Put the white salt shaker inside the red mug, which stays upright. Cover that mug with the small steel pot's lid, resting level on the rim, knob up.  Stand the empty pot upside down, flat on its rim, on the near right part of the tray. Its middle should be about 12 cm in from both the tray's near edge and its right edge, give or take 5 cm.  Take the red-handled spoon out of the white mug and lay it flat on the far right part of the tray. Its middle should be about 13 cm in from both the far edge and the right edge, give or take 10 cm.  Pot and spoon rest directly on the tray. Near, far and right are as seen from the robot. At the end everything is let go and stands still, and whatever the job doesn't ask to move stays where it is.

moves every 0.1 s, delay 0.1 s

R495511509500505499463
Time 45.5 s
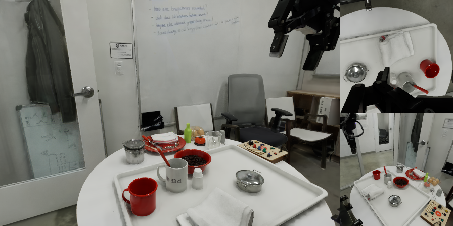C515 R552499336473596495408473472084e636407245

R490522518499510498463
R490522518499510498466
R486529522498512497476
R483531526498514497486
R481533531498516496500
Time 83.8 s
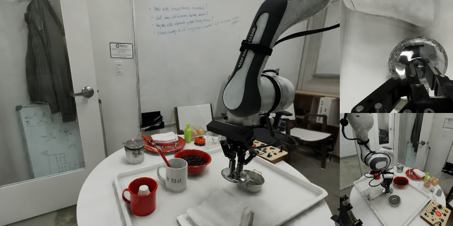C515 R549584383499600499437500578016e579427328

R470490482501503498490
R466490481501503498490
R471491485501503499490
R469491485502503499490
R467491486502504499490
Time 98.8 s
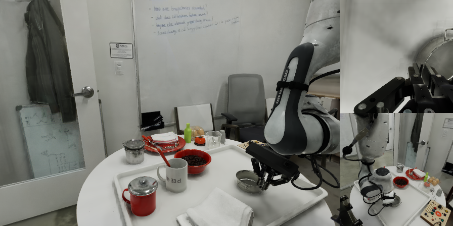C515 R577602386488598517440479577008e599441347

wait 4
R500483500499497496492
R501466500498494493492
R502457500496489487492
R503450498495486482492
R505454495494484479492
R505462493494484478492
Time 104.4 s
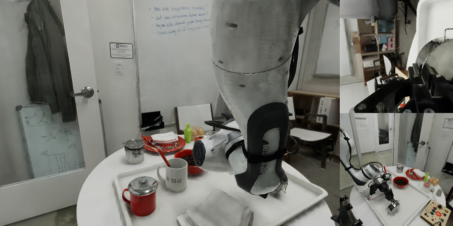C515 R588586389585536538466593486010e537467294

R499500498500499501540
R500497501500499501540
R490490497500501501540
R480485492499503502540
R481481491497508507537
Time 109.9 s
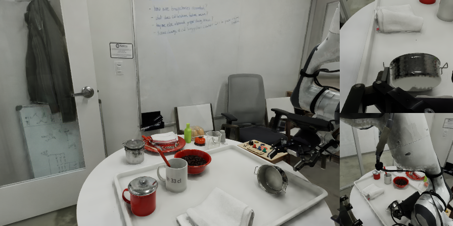C515 R593585391419548465461501592084e618452354

R501498501
R501498500
R501498499
R501498498
R501498498
R501498498
R501498498
R500499498
R499499499
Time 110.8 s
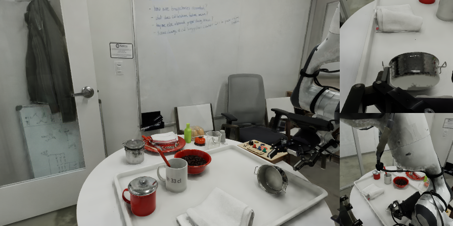C515 R594584392420548465461501592084e618453354

R499499499
R499499499
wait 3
R495504496
R490509494
R490509495
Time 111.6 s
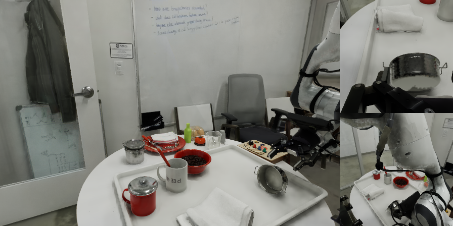C515 R593584391420548465460501592084e618452354

R488512495
R488515497
R489515498
R489516498
R490516499
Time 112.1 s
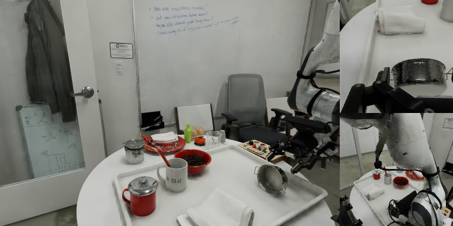C515 R589586389420548464460503592084e616453354

R491517500
R491517500
R491518500
R492517500
R494515500
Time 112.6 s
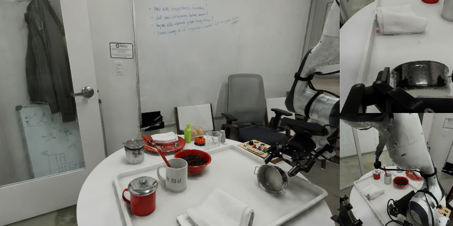C515 R587588388420548464461503592084e615453354

R495513501
R497512502
R497511503
R497511503
R497510502
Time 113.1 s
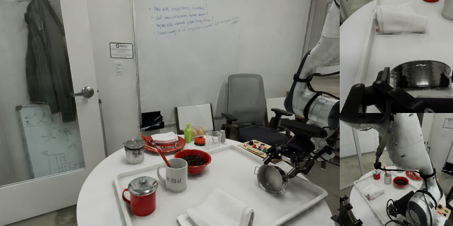C515 R586590387420549465461502592084e615454355

R498507502
R500504503
R502501504
R502500504
R502499503
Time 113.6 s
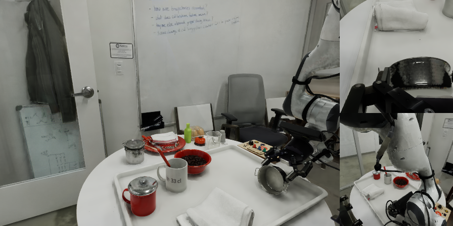C515 R586592388420549465461501592084e615455355

hold
hold
hold
R499499498
hold
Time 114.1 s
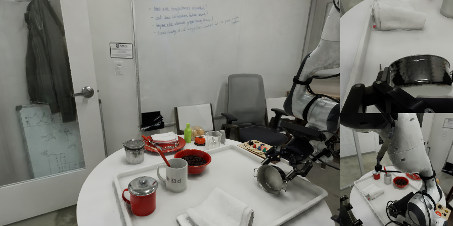C515 R586592388420549466461501592084e615456355

hold
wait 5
R500499499500500500460
R500499499500500500460
R501500499500500500460
R501500499500500500460
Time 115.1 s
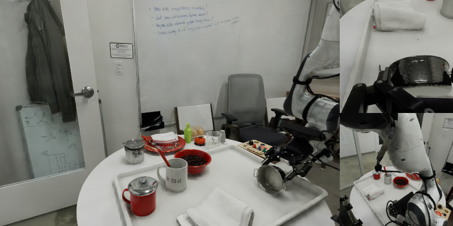C515 R586592388419548466461501592082e615455355

R501500499500500500460
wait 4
R501487499502500495490
R501474499504500489490
R501474499508500482490
R499476499510500476490
R497483497511500473490
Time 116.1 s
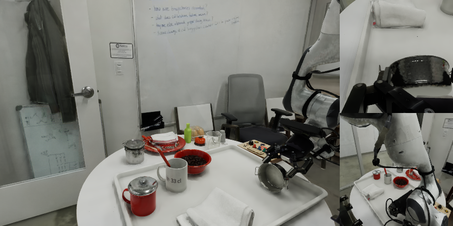C515 R587589390426559468461500592082e611449352

R496490494511501472490
R497495492511502472490
R499498493511503473490
R501499494512504473490
R502498496512504474490
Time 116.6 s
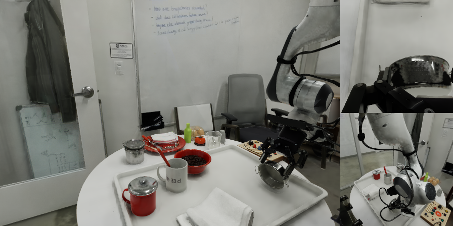C515 R585590389451584476458501591082e597436343

R502497497513504474490
R502497498513504474490
R502497499513504475490
R502497499513504475490
R503497499514504475490
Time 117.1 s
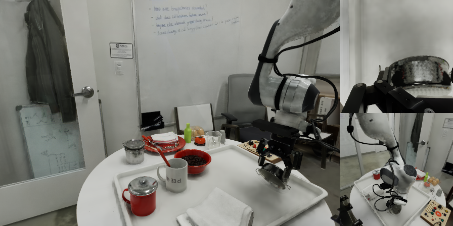C515 R585592388481598490459502591082e583433335

R505498499514503474490
R506500500513502473490
R507502501513502473490
R507504503514502472490
R507504505515501472490
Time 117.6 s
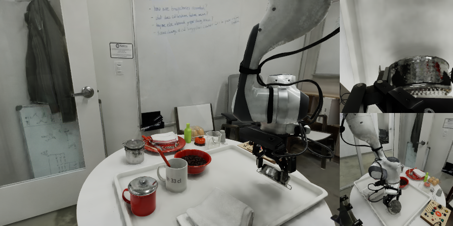C515 R584593387511599502461502592082e564438323

R507504506515500472490
R507504509516500472490
R507508510516500472490
R506513512516500472490
R503517515514499478490
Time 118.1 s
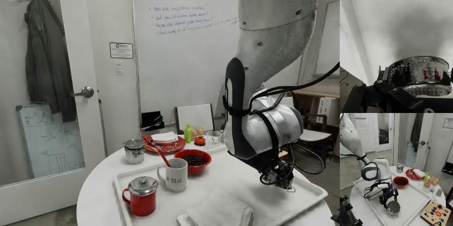C515 R585596384543589514462503592082e543454303

R502518517512499484490
R502516518509499489490
R502512517506500493490
R499508516505500496490
R496504513504500498490
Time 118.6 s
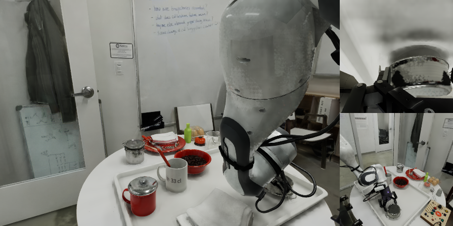C515 R587603386556579523461501592082e536473291

R493504510503500499490
R492504508
R492505506
R493503506
R493502505
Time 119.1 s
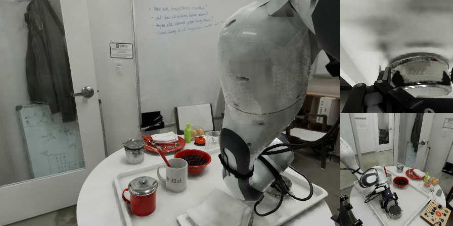C515 R587605387557578524461500592082e535477291

R493501504
R493501504
R493501504
R493501504
R494501504
R495501503
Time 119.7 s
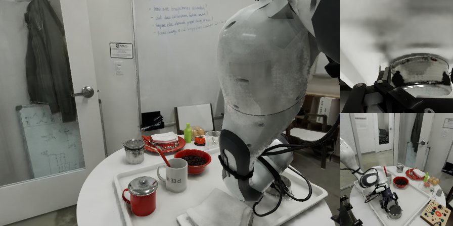C515 R587605388557578525461500592082e535477291

R497500502
R498500501
hold
hold
hold
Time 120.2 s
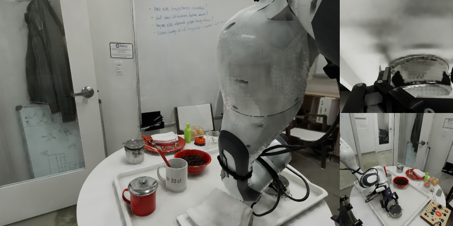C515 R586605388557578525461499592082e535478291

hold
R500500500500500500514
hold
R500499500
hold
R495487497
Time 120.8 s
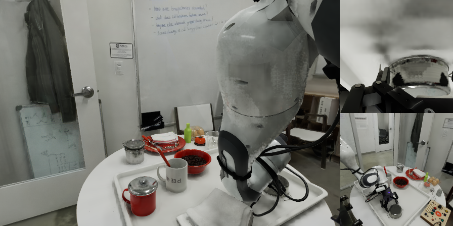C515 R585606388557578525461499592084e535477290

R490475494499501501500
R488465493497501507500
R488459490494501514500
R489457488490502521500
R488457489487502526500
